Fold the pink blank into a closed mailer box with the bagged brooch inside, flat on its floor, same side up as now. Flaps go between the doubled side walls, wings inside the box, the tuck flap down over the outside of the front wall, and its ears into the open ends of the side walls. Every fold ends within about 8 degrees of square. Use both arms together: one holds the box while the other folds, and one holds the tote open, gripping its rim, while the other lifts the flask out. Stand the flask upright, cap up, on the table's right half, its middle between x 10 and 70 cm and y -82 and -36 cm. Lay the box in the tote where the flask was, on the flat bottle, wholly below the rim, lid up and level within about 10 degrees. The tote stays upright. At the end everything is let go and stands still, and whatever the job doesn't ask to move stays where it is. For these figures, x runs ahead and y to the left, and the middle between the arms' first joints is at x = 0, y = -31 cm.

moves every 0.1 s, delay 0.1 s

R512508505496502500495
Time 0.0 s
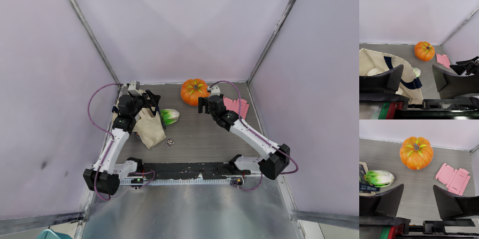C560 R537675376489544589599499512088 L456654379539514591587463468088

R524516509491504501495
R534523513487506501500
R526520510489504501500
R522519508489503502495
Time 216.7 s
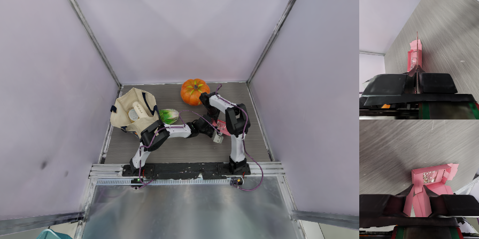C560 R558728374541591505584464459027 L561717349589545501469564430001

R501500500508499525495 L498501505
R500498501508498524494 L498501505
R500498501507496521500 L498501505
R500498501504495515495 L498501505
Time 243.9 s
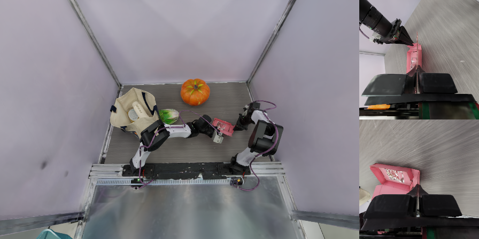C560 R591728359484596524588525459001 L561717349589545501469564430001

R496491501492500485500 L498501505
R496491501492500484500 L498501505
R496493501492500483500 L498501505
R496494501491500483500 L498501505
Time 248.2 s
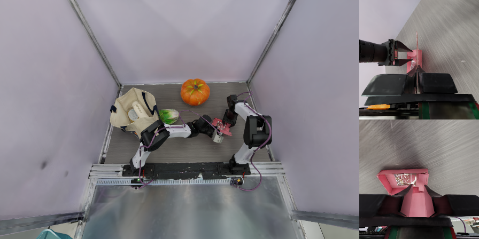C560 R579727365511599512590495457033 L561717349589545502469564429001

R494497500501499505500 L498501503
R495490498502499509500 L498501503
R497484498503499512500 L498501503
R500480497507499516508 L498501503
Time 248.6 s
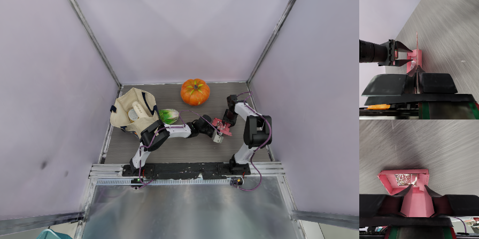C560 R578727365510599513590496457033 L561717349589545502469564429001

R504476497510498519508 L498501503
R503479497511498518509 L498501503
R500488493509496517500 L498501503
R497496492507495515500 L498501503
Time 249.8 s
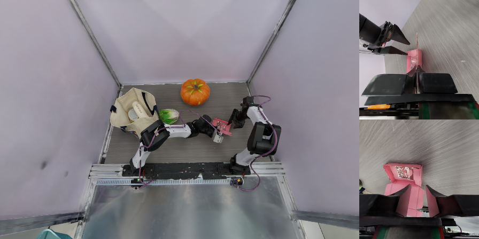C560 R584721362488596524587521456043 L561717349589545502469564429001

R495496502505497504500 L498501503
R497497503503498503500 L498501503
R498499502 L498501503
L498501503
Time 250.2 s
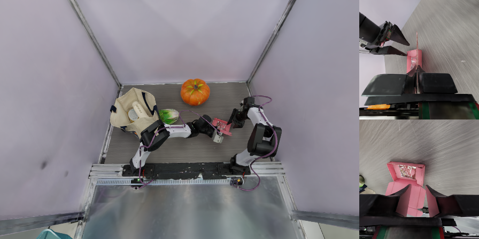C560 R583720362484595527588526459043 L561717349589545502469564429001

L498501503
L498501503
L498501503
R500507500503501504500 L498501503
R500514500505501508500 L498501503
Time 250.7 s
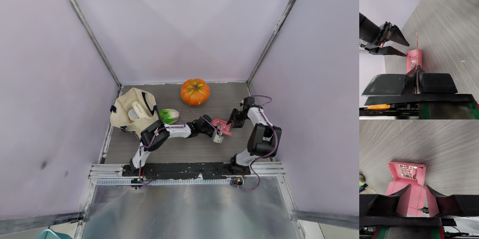C560 R583720363483595528588527460043 L561717349589545502469564429001

R498518500505501510500 L498501503
R497516504505499509500 L498501503
R495509508504498506500 L498501503
R494508508501497505493 L498501503
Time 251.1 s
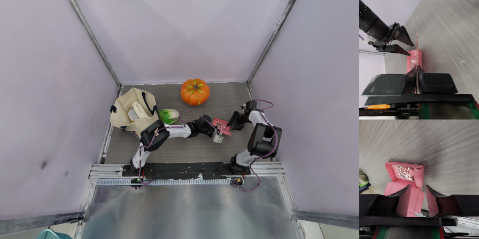C560 R583724362477592531584535459043 L561717349589545502469564429001

R492508505497497504493 L498501503
R494508502496498503486 L498501503
R496505502497498500490 L498501503
R499501504499499500493 L498501503
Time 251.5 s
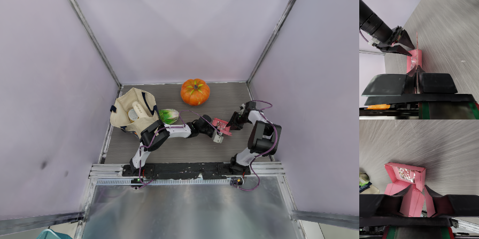C560 R582727362473592530584537460032 L561717349589545502469564429001

R499500504 L498501503
R500501504496499493500 L498501503
R500502503493499487500 L498501503
R501503503490499480494 L498501503
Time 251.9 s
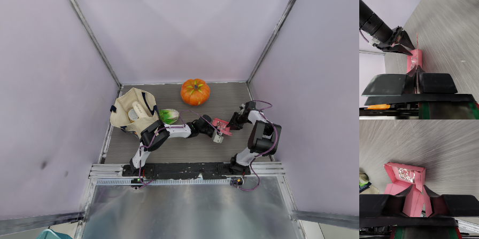C560 R582727362475592529584536460028 L561717349589545502469564429001

R502503503488501476494 L498501503
R505504501488503475493 L498501503
R505504501489504477500 L498501503
R506506501491505482494 L498501503
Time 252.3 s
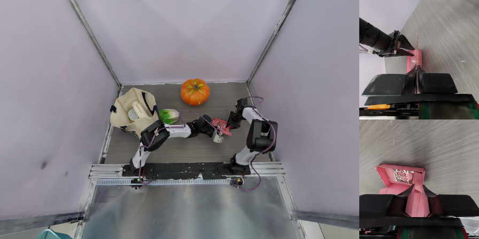C560 R581728362493598520591514462022 L561717349589545502469564429001

R506507501493505488500 L498501503
R505505501496505492500 L498501503
R503502502497503495500 L498501503
R502499503498503495500 L498501503
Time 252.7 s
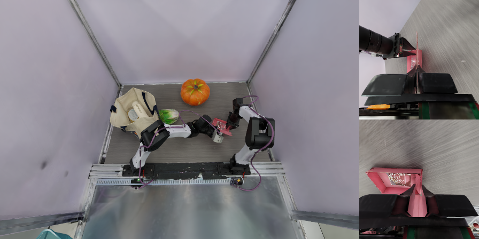C560 R582730362502599515592504460018 L561717349589545502469564429001

R502499503499502496500 L498501503
R502499503499502496500 L498501503
R502499503499502496500 L498501503
R502499503499502496500 L498501503
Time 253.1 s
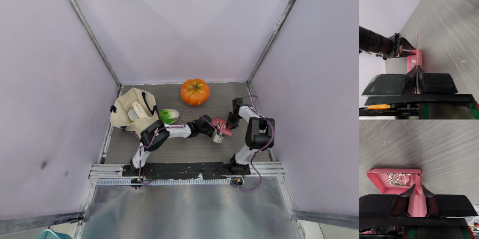C560 R582730362504599514591502459018 L561717349589545502469564429001

R502499502499501497500 L498501503
L498501503
L498501503
L498501503
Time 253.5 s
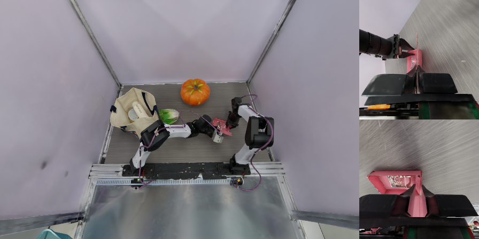C560 R582730363507599514591500458018 L561717349589545502469564429001

L498501503
L498501503
L498501503
R500502500 L498501503
R500504499 L498501503
R501505499500500501493 L498501503
R502505498500500501493 L498501503
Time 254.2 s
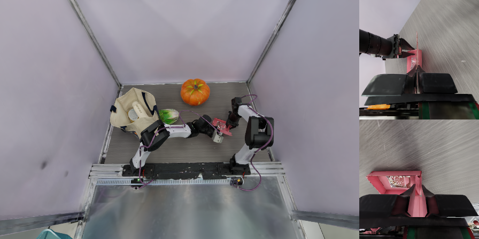C560 R583730363507599514591499458017 L561717349589545502469564429001

R503505497499500501493 L498501503
R502505497 L498501503
R501505497 L498501503
R500505497 L498501503
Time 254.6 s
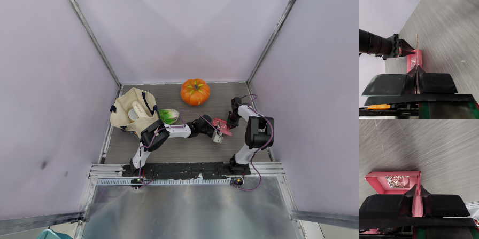C560 R583730363509599513591498458009 L561717349589545502469564429001

R500505497 L498501503
R500505497 L498501503
R500505497 L498501503
R500505497 L498501503
R500505497 L498501503
R500505497 L498501503
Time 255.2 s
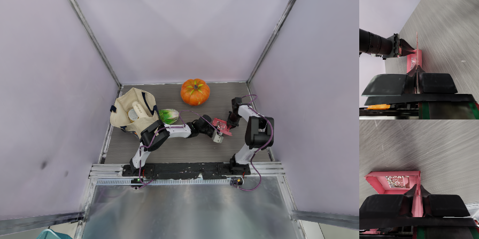C560 R583730363508599513591499458009 L561717349589545502469564429001

R500504497 L498501503
R499504497 L498501503
R499502498 L498501503
L498501503
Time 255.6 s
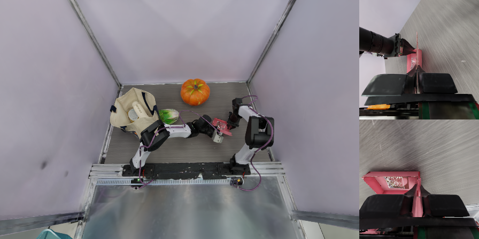C560 R584732362507599514591499458009 L561717349589545502469564429001

L498501503
L498501503
L498501503
L498501503
L498501503
R500500499 L498501503
R501500499 L498501503
R501500498 L498501503
R501500498 L498501503
R501500498 L498501503
L498501503
L498501503
L498501503
L498501503
L498501503
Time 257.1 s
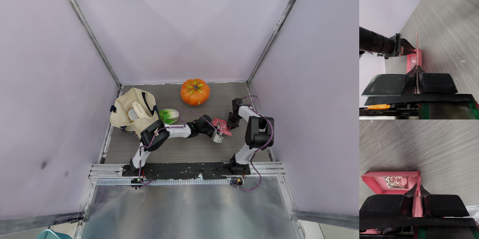C560 R583732362506599513591500459009 L561717349589545502469564429001

L498501503
L498501503
L498501503
L498501503
R501499501 L498501503
R501498501 L498501503
R501499501 L498501503
R500499501 L498501503
R500499502 L498501503
L498501503
R500499501 L498501503
L498501503
L498501503
L498501503
L498501503
L498501503
L498501503
L498501503
L498501503
L498501503
L498501503
L498501503
R500499501501500500492 L498501503
R500499501501500500492 L498501503
R500499501500500500493 L498501503
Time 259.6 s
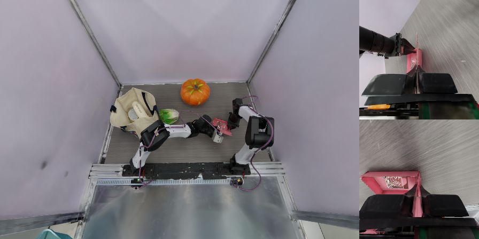C560 R584732362506599513591500458008 L561717349589545502469564429001

R500499500500500500493 L498501503
R500499500500500500493 L498501503
L498501503
L498501503
L498501503
L498501503
L498501503
L498501503
L498501503
L498501503
L498501503
R498499502501500500514 L498501503
R497499502 L498501503
R496499503 L498501503
R496498502500500500493 L498501503
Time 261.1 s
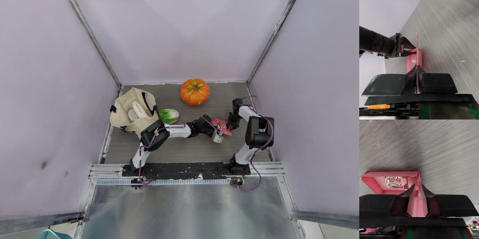C560 R584732362506599513591500458020 L561717349589545502469564429001

R496498503500501500494 L498501503
R496498503500501500495 L498501503
R496498504 L498501503
R496499504 L498501503
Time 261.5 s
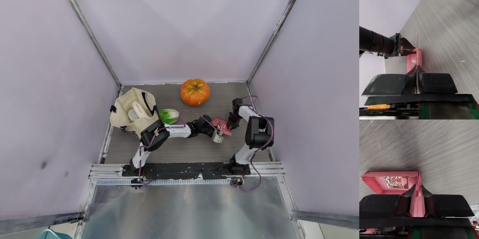C560 R584732362506599513591500459014 L561717349589545502469564429001

R496498504501501500507 L498501503
R496497504501501500507 L498501503
R497497503501501500513 L498501503
R498497502500501500508 L498501503
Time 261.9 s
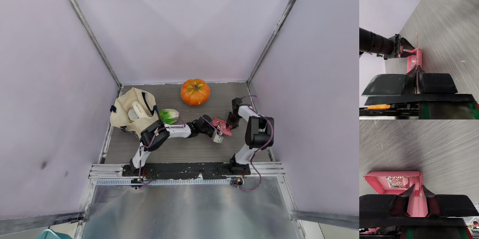C560 R583731363506599514591500459021 L561717349589545502469564429001

R499490501500500499508 L498501503
R500482501 L498501503
R498473501498500494500 L498501503
R496467501495501488500 L498501503
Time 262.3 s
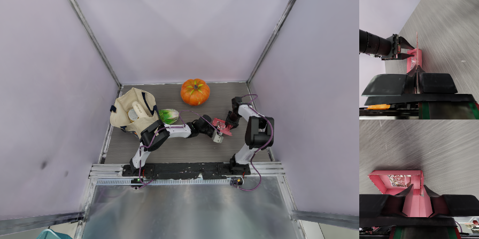C560 R582729364506599514591500459029 L561717349589545502469564429001

R497475499495501489500 L498501503
R500488495495501492500 L498501503
R506501489494503495500 L498501503
R507504489495503497500 L498501503
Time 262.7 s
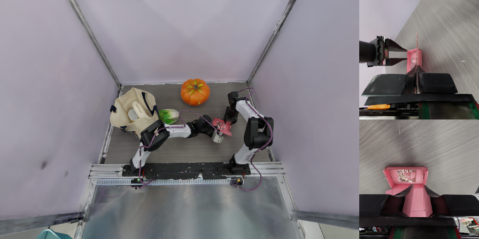C560 R579720366513598514592493461029 L561717349589545502469564429001

R506504493496502497500 L498501503
R505504495497502498500 L498501503
R504504496498501498500 L498501503
R503504497 L498501503
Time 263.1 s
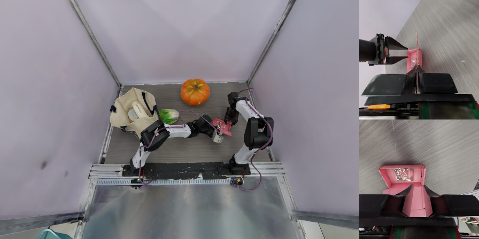C560 R580720364515598511591490460029 L561717349589545502469564429001

R502504498 L498501503
R501504498 L498501503
R501504498 L498501503
R501504498 L498501503
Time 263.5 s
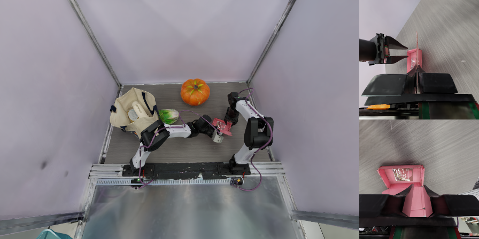C560 R581720364516598511591489459029 L561717349589545502469564429001

R500503498 L498501503
R500503498 L498501503
R500502498 L498501503
L498501503
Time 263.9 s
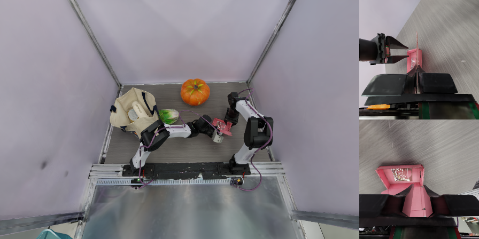C560 R581721364516598510591489459029 L561717349589545502469564429001

L498501503
L498501503
R499503501497500495485 L498501503
R498506502496500491485 L498501503
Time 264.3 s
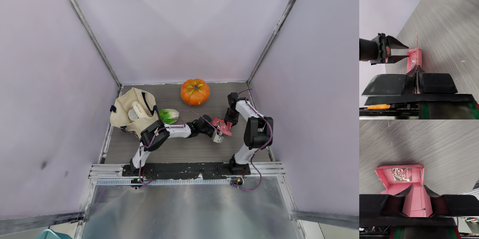C560 R581721363517598509591489459028 L561717349589545502469564429001

R498507504495500488489 L498501503
R496503507496499487484 L498501503
R496498510497499486485 L498501503
R497496512498499485492 L498501503
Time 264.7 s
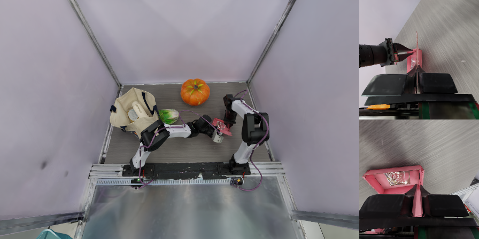C560 R581726362526597502589477461004 L561717349589545502469564429001

R499495510499500488500 L498501503
R500493507501500492500 L498501503
R501490506502500495500 L498501503
R500489507503500497500 L498501503
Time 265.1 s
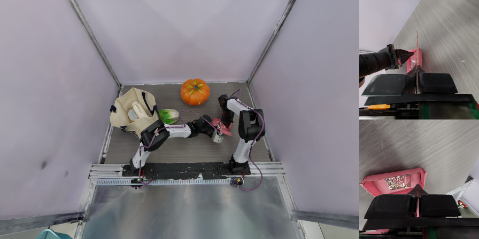C560 R580728363535594498586467462000 L561717349589545502469564429001

R498490507503500498500 L498501503
R498490507503499498500 L498501503
R497491507503499499500 L498501503
R498494504 L498501503
